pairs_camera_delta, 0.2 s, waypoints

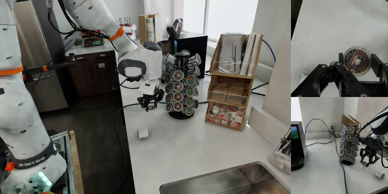R 28 55 855, 1 71 70, 88 -34 33, 50. Camera 561, -9 -87 -49

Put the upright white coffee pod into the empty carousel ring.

position x=-17 y=-38 z=-28 rotation rx=-4.2 ry=-5.0 rz=-9.7 grip=-40
